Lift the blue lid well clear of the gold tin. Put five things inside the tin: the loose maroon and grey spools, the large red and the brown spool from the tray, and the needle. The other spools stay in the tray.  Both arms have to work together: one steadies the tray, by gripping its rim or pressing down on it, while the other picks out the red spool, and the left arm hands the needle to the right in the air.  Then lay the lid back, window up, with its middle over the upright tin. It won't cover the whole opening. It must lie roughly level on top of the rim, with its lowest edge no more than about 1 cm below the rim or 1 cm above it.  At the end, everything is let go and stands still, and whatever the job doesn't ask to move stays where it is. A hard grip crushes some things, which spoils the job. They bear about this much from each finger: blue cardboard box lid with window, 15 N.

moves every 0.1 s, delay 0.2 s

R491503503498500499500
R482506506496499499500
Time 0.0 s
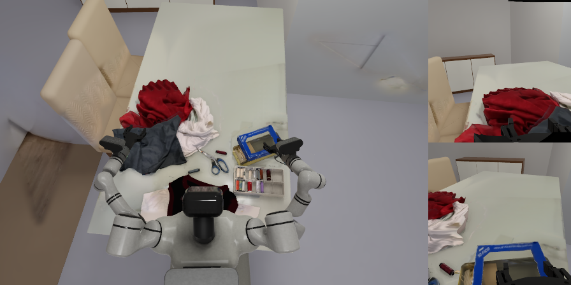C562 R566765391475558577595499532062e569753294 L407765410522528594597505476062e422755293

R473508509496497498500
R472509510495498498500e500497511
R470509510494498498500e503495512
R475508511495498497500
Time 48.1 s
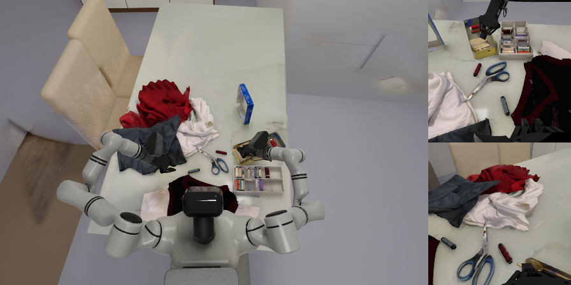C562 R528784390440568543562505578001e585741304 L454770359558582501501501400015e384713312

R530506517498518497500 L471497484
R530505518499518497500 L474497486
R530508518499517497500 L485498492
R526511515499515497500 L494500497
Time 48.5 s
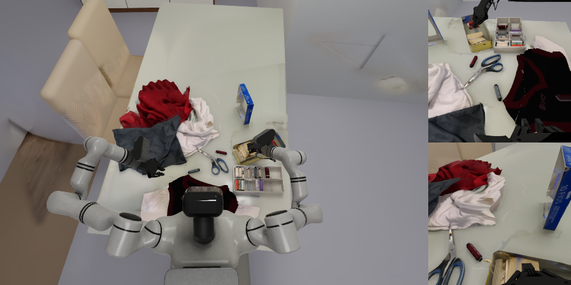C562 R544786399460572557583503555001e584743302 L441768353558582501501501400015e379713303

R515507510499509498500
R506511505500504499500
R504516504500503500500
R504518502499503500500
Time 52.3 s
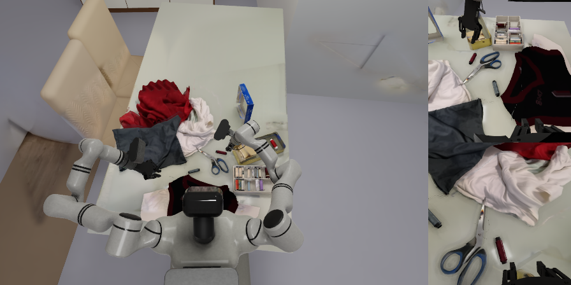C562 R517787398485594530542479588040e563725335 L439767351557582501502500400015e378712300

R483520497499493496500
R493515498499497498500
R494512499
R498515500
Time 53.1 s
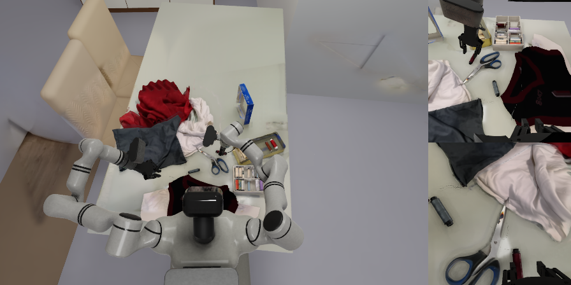C562 R509797397489596525527479594040e552724337 L439767351557582501502500400015e378712300

R499508499
R499507499
R499507499
R500508499
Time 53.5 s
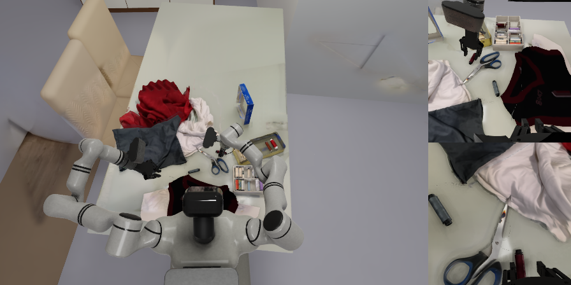C562 R508801397489596525527479594040e552726337 L439767351557582501502500400015e378712300

R499506499
R499503499
hold
hold
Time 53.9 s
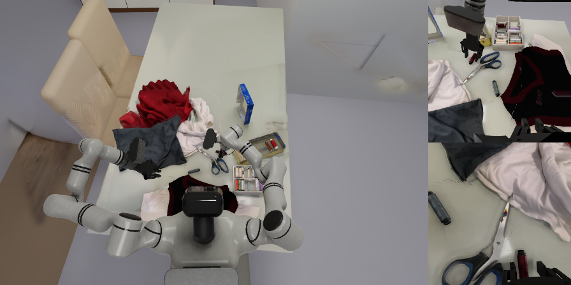C562 R508803396489596525527479594040e552726336 L439767351557582501502500400015e378712300

hold
R499502500500500500482
R499504500500500500482
R499504499500499500489
R499504499
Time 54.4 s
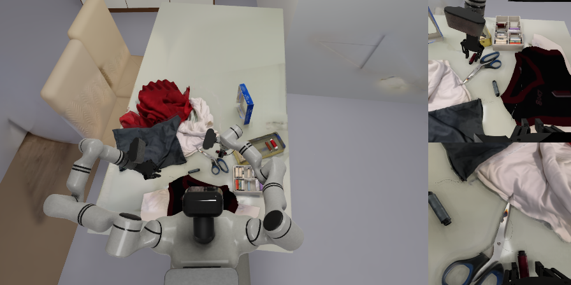C562 R508804396489596525527479594029e552727336 L439767351557582501502500400015e378712300

R500503499500500500478
R500501500500500500478
R500500500499501500487
R500500500499501500487
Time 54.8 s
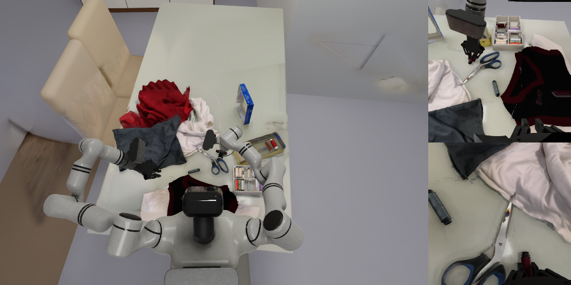C562 R508805396489596525526479594014e551727336 L439767351557582501502500400016e378712300

R499500500500500500487
R501487500500502500490
R504475500499505501490
R513467504499509502490
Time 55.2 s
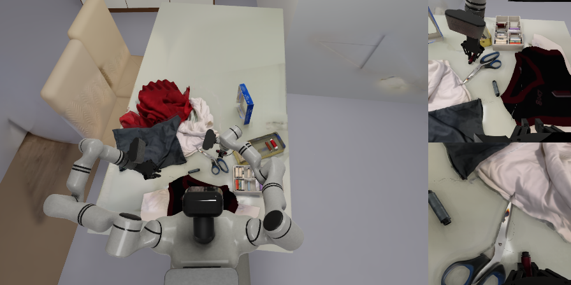C562 R508804396489596524527480594014e551726336 L439767351557582501502500400016e378712300

R521466504499511502490
R528477505499512502490
R533489505498513502490
R535497504498514502490
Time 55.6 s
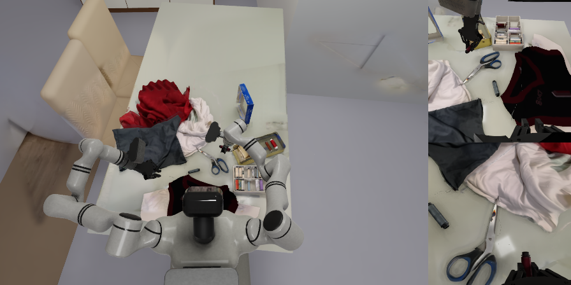C562 R513792397489596525540482590014e556723338 L439767351557582501502500400016e378712300

R534498505498513503490
R535500504498513503490
R536500505498514503490
R535500504498513503490
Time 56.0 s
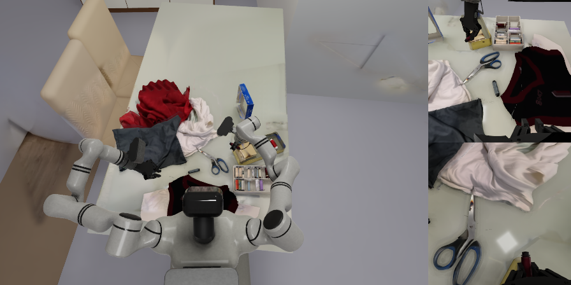C562 R527791398490597524556485581014e563723336 L439767351557582501502500400016e378712300

R535499505498513502490
R534499505498513502490
R533499505498513503490
R534500505498514503490
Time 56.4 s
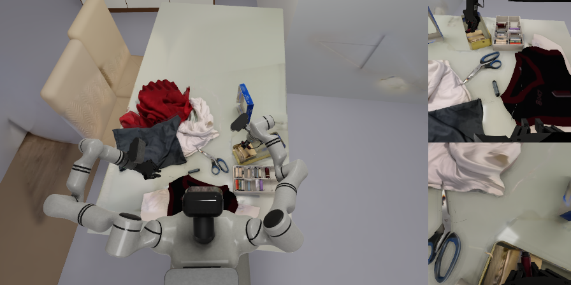C562 R541791400491597523571490570014e570723334 L439767351557582501502500400016e378712300

R534499505499514503490
R532502505499513503490
R530505504498513503490
R519503503499508502490
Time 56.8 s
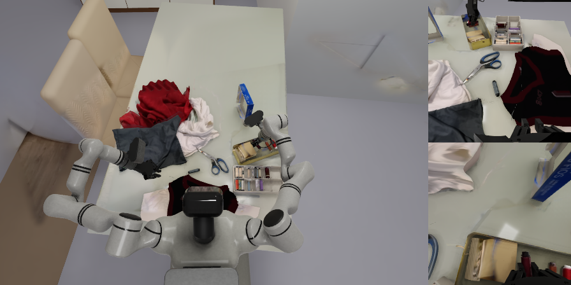C562 R555791402492597523583494555014e574721333 L439767351557582501502500400016e378712300

R511506503500506502490
R509511502499506502490
R509513501499507501490
R504507502500504501490
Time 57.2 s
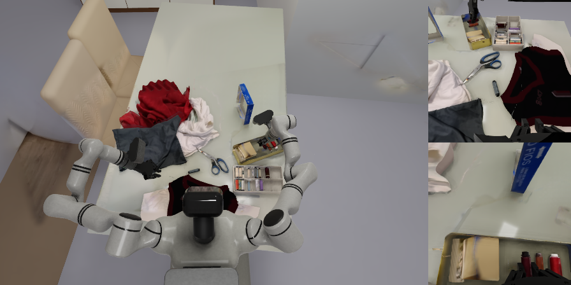C562 R562794402492597522589497545014e576721332 L439767351557582501502500400016e378712300

R502507501500502501490
R502507500499502501490
R500507500499502501490
R499505501500502501490
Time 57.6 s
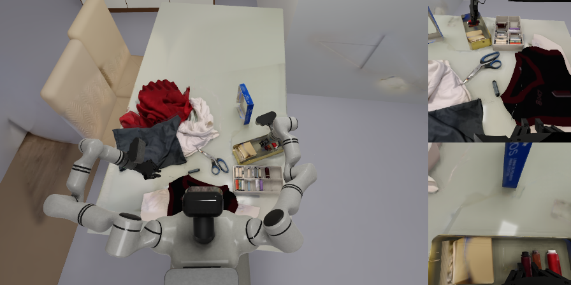C562 R565798403492597522592498540014e576722332 L439767351557582501502500400016e378712300

R499505502
R501507501500502501490
R500505500
R499502500500501501514
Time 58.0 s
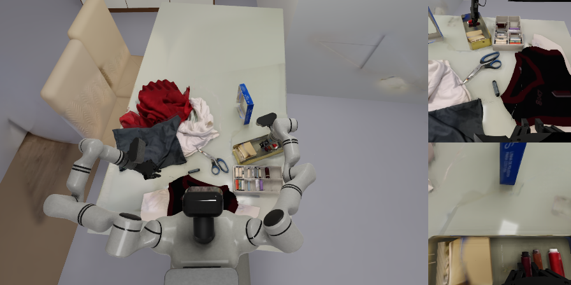C562 R565800403492597522593499538014e575722332 L439767351557582501502500400016e378712300

R499500500500501500511
R499499501500501500509
hold
hold
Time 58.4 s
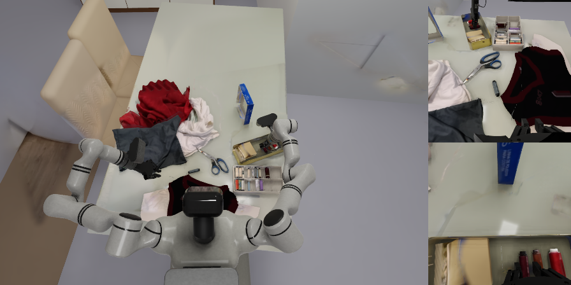C562 R566801403492597522593499537024e575723332 L439767351557582501502500400016e378712300

hold
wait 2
R496488498500495500500
R491476496501491499500
R484472495502488499516
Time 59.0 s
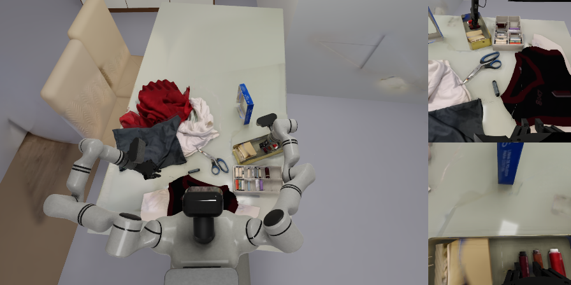C562 R565801403492597522593499537024e575722332 L439767351557582501502500400016e378712300

R479477490502486498516
R475487487501486498510
R472495487501487498500
R469500486501487499500
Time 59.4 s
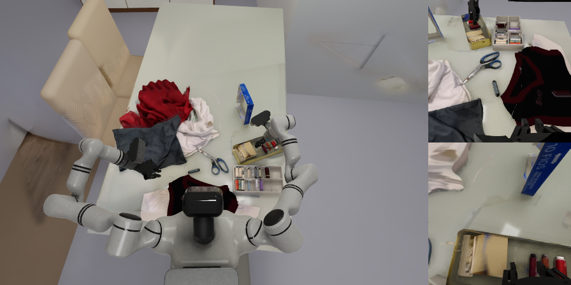C562 R557790400489597523584496554039e577722331 L439767351557582501502500400016e378712300

R468501486501487499500
R469502485501488499500
R468502486501488499500
R468502486501488498500
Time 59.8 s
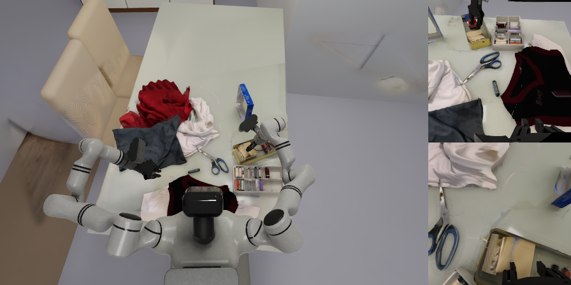C562 R544789395487597523572493569039e575724331 L439767351557582501502500400016e378712300

R467501486501487498500
R467500487502487499500
R468500487502487499500
R467500487501487498500
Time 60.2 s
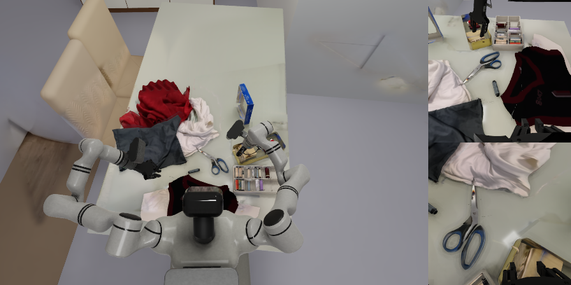C562 R531790390485596522558491581039e571727331 L439767351557582501502500400016e378712300

R467500487501487498500
R466500487502487499500
R467500487502488499500e481505501
R467500487502488499500
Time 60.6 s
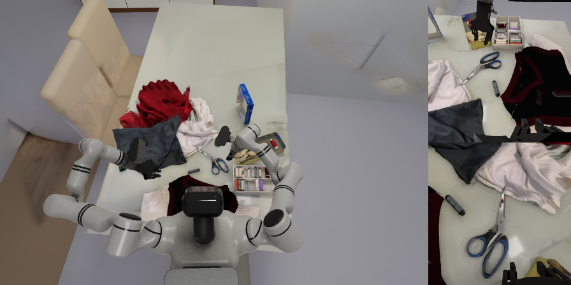C562 R519790386484596521544488589039e566728333 L439767351557582501502500400016e378712300

R466500486501487499500
R466500486501487498500
R466500487502487499500
R466500487502487499500
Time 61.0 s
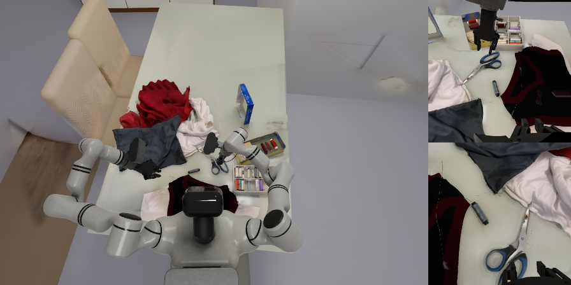C562 R506790380482596520527485595039e559729334 L439767351557582501502500400016e378712300

R467500488502487499500
R465500487502487499500
R466501487501487499500
R468506488502486499500
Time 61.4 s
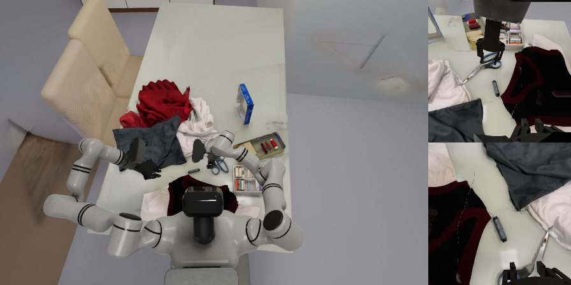C562 R491790375480596518506483598039e550728335 L439767351557582501502500400016e378712300

R473511489502487499500
R484509493501493499500e493494503
R490511497501495499500e498494503
R494513500501494500500
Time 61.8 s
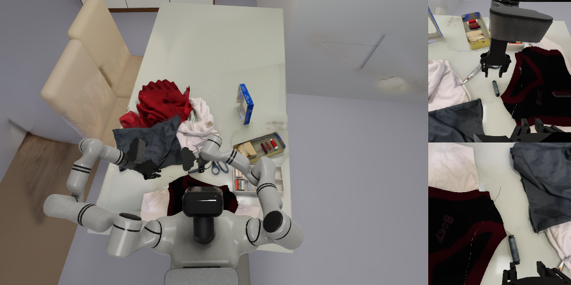C562 R479793370479596516488481597039e543727336 L439767351557582501502500400016e378712300

R494514498501494500500
R496510498500497500500
R497508499500498500500
R498508500500497500500e502495503
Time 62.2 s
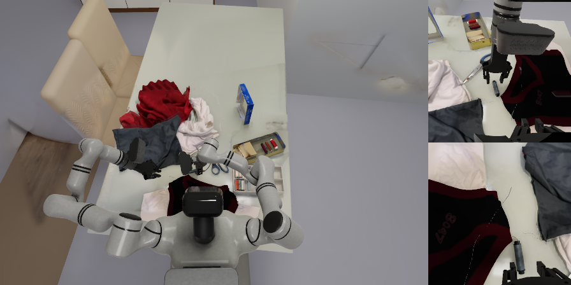C562 R477798370478596516480480596039e542726336 L439767351557582501502500400016e378712300

R498508499e502494504
R499505502501498500500
R499506501
R499507500500498500500
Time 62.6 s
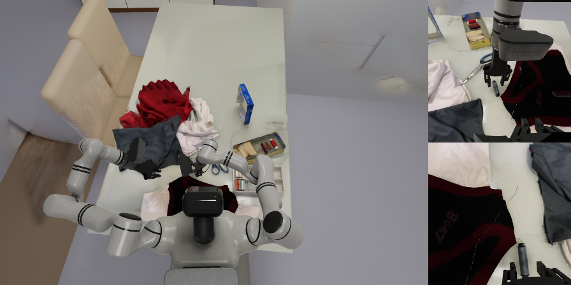C562 R476801369478596515477480595039e542725337 L439767351557582501502500400016e378712300

R499507499
R499504499
Re501496503
Re502495503
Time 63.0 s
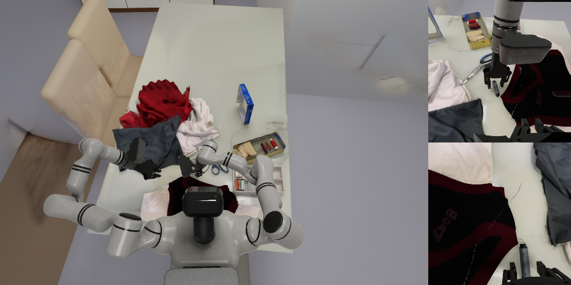C562 R476803369478596515475480595039e542726336 L439767351557582501502500400016e378712300

R500499502
hold
hold
hold
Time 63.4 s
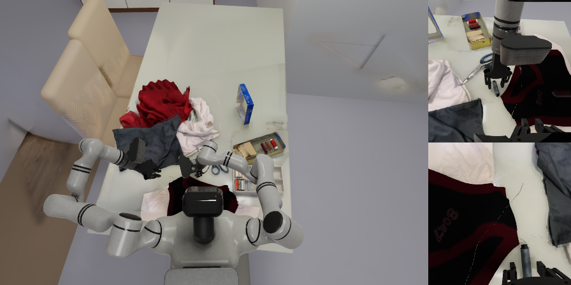C562 R476804369478596515475480595039e542725337 L439767351557582501502500400016e378712300

R499501501501500500482
R499503502501500500482
R499504502500500500488
R499505502
R498503500500499500478
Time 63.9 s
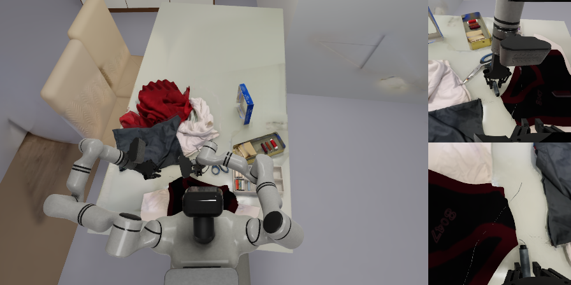C562 R476804370478596516475479595024e542725337 L439767351557582501502500400016e378712300

R498501499500499500479e499495503
R500501500500500500487e500495503
R500500500500500500487
R500500500500500500487
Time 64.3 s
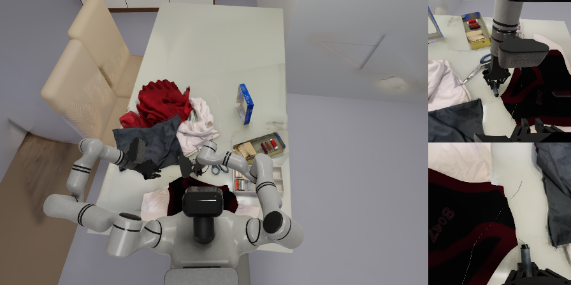C562 R475805370478596515474479594014e542724337 L439767351557582501502500400016e378712300

R502487500499504500490
R504473501499508500490
R512466507499512501490
R521467509498516501490
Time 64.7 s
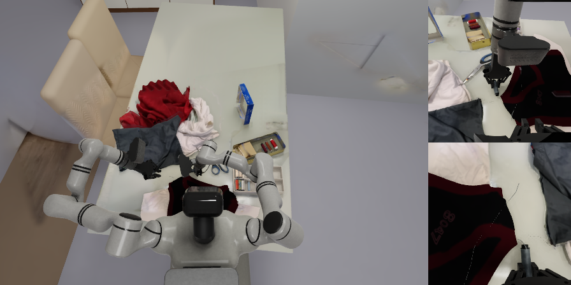C562 R476802370478596515479480596014e543723338 L439767351557582501502500400016e378712300

R530479513498517501490
R534491513498515501490
R537499513498515500490
R535500513498515500490
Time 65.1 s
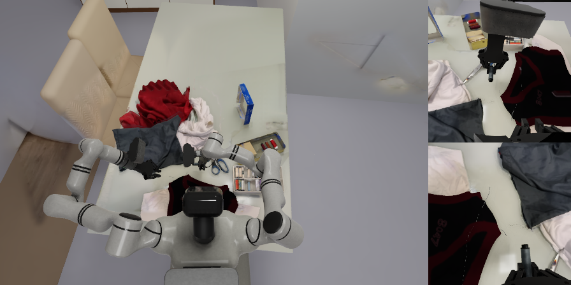C562 R484791373480596517500483598014e549719340 L439767351557582501502500400016e378712300

R535500513498515501490
R536500513498515501490
R536500512498515500490
R535500512498515501490
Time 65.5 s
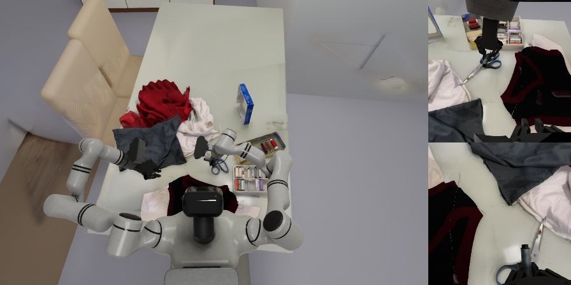C562 R498791378482597518522486597014e558720339 L439767351557582501502500400016e378712300

R535500512498515501490
R536500512498515501490
R535500512498515501490
R536501512498516500490
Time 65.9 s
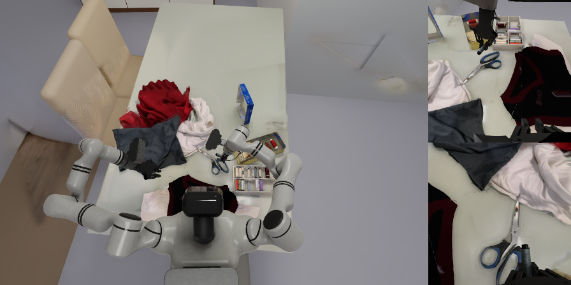C562 R512791382485597519542489590014e566720337 L439767351557582501502500400016e378712300

R535500511498515500490e512503494
R535500512498515501490e511503494
R536501511498515501490
R536500511498515501490
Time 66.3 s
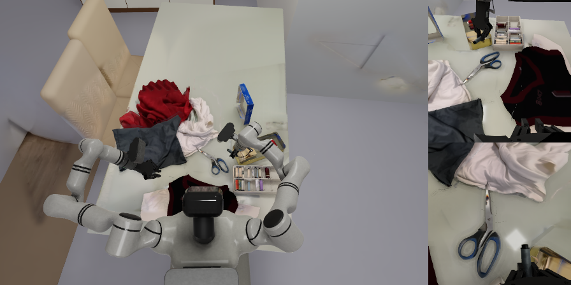C562 R525790387487597520561492579014e572720335 L439767351557582501502500400016e378712300

R535499512498515501490
R534499512498515501490
R533499513498515501490
R533500513498515501490
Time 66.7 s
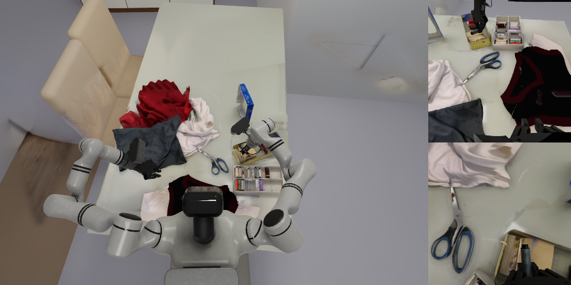C562 R538791391490598519575495566014e576720333 L439767351557582501502500400016e378712300

R533501513499515501490
R529501512499514501490
R519501507499508501490
R511507505500505500490
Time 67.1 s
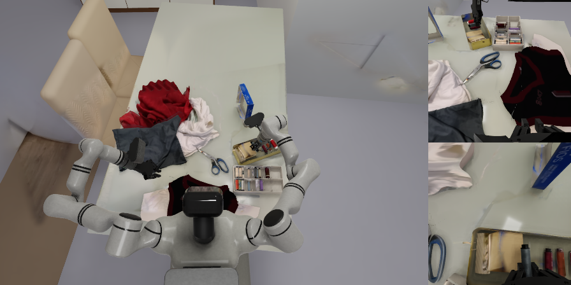C562 R553792396493598518589498546014e578718333 L439767351557582501502500400016e378712300

R508512505500504500490
R508514503499504500490
R506509502
R501507502
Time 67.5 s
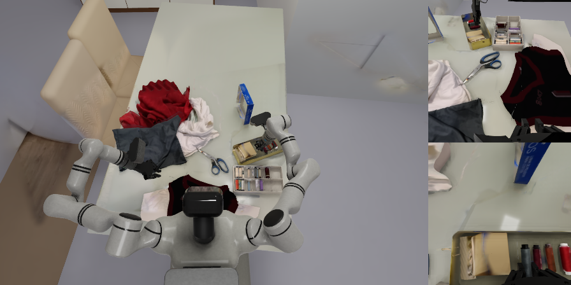C562 R559795398494598517593499538014e578718333 L439767351557582501502500400016e378712300

R500508502
R500508501
R501507500
R501507500
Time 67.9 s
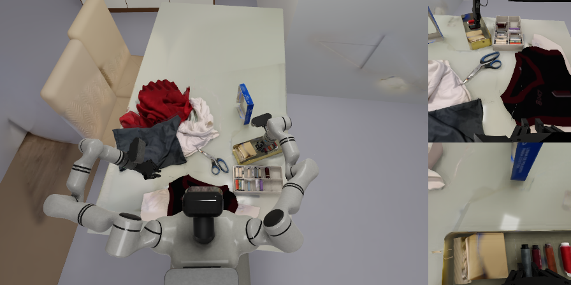C562 R560798398494598517593500537014e577719333 L439767351557582501502500400016e378712300

R501508500
R501506500
R500503500500501500514
R501501500500501500511
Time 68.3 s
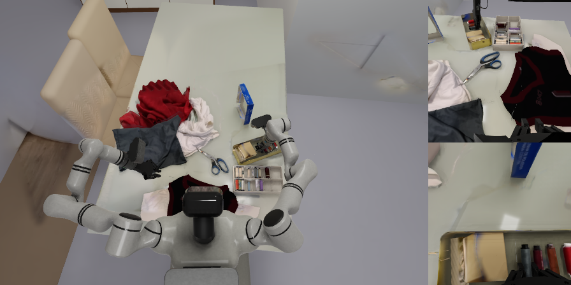C562 R560801398494598517593500537014e576719333 L439767351557582501502500400016e378712300

R501500500500500500509
hold
hold
hold
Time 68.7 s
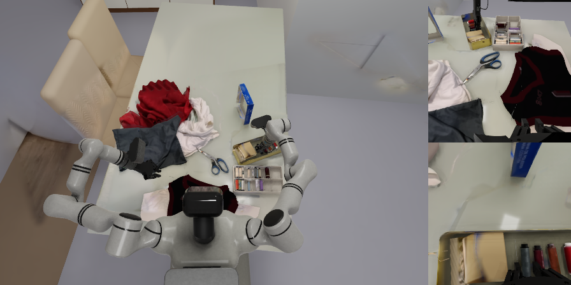C562 R560802398494598517593500536024e576720333 L439767351557582501502500400016e378712300

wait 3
R500490500
R500480500
R498467503503500501528
R497460506505500502528
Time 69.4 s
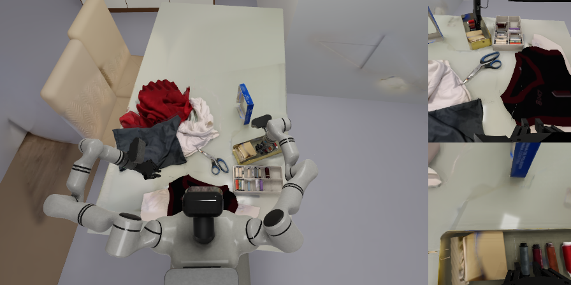C562 R560799398494598517593500537024e577719333 L439767351557582501502500400016e378712300

R498472510510501504518
R497485513515502505500
R497494512516502506500
R497496514516501506500
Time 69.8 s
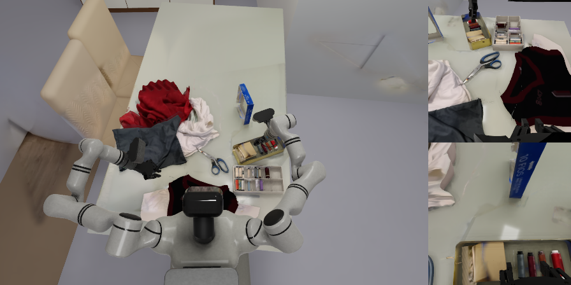C562 R558786402490595529593499536052e583718330 L439767351557582501502500400016e378712300

R495497514516501506500
R494496514516502507500
R494496514517502507500
R494496514517501507500
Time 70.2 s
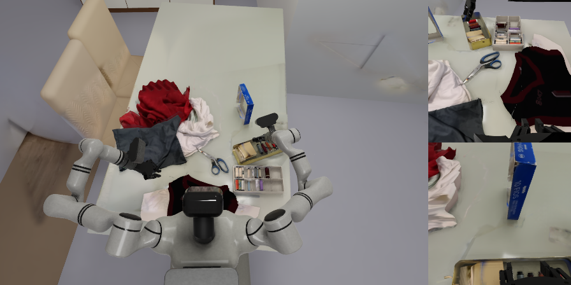C562 R556784408483584551594498535052e589726318 L439767351557582501502500400016e378712300

R493496513516501507500
R494495514516502507500e489527474
R493495514516501507500e486527475
R492496514516501508500
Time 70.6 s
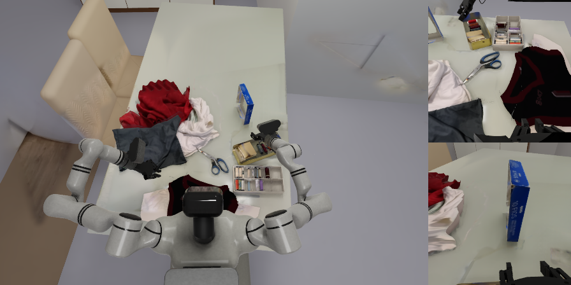C562 R554782414478570568594498533052e590735308 L439767351557582501502500400016e378712300

R493495514517502508500
R493495513517502508500
R492496513516502508500
R494494513515502507500
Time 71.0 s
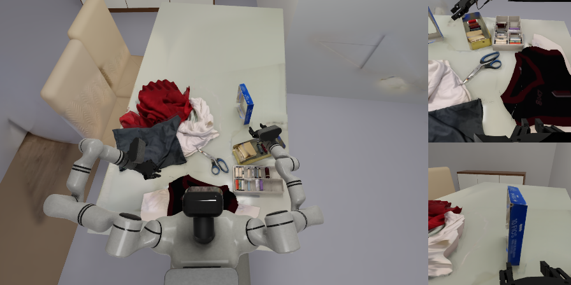C562 R551779421473545585595497532052e584744299 L439767351557582501502500400016e378712300

R496495509509501505500
R501493509508501504500
R499491510510501503500
R504488511510501500500
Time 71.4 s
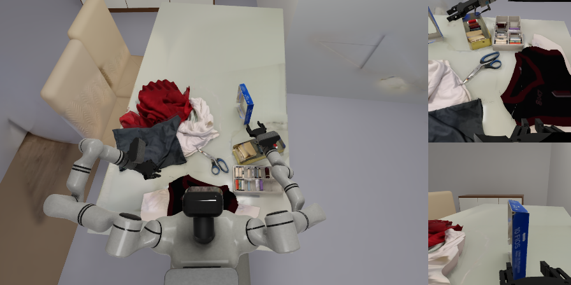C562 R548779425471528592595501530052e586743299 L439767351557582501502500400016e378712300

R497490509508500502500
R495496505505499501500
R494496505505499501500
R494496506506500503500
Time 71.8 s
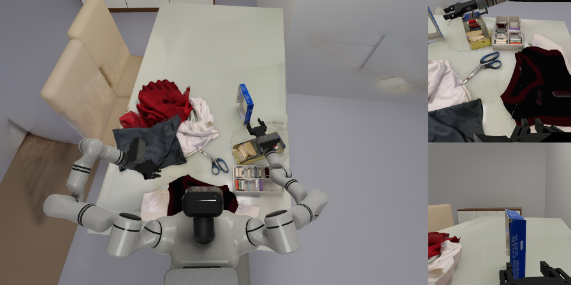C562 R549777428472517594596500529052e590736307 L439767351557582501502500400016e378712300

R493496505507500503500
R493496503504499501500
R494498501
R497498501
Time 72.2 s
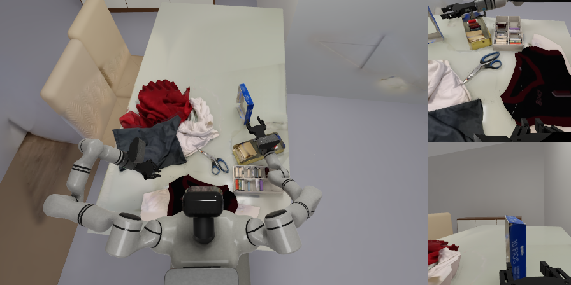C562 R548776430472508596596500528052e586737310 L439767351557582501502500400016e378712300

hold
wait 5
R496500509
R492501518
R488501521
